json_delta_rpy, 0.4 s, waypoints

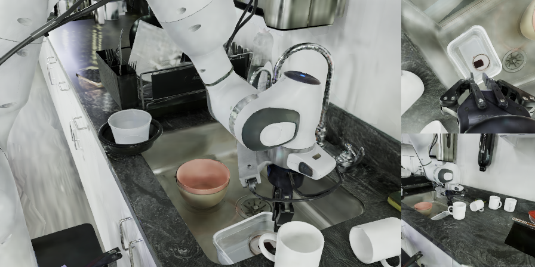R 540 3 117, -4 0 -100, 50 87 -2, 30. Camera 86 -514 727, 39 77 -50, 89 -45 0

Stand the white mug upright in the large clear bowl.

{"arm": {"position": {"x": -5.8, "y": -38.7, "z": 120.7}, "rotation": {"roll": -5.4, "pitch": -10.3, "yaw": 10.1}, "grip": 0.64}}
